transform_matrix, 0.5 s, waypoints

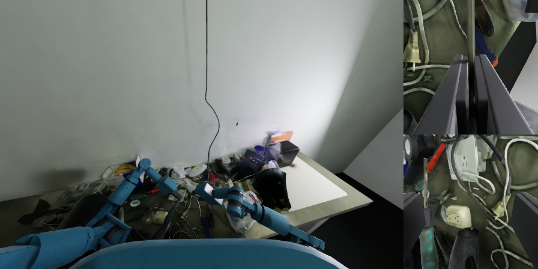R 449 47 177, 34 65 -68, -18 -66 -73, 58. L 447 157 162, -26 -67 -69, -27 -64 72, 3. Base. Camera 54 -2 867, 85 1 -53, 0 -100 -3
right matrix: 0.924 -0.179 0.339 0.449 -0.367 -0.663 0.652 0.047 0.108 -0.727 -0.678 0.177; gripper: 0.058
left matrix: 0.926 -0.275 -0.259 0.447 -0.377 -0.637 -0.673 0.157 0.020 0.721 -0.693 0.162; gripper: 0.003
base: 0.000 0.000 0.000

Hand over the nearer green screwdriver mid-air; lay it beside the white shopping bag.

right matrix: 0.887 -0.214 0.410 0.447 -0.457 -0.540 0.707 0.057 0.070 -0.814 -0.577 0.187; gripper: 0.060
left matrix: 0.945 -0.204 -0.255 0.431 -0.327 -0.611 -0.721 0.117 -0.008 0.765 -0.644 0.160; gripper: 0.000
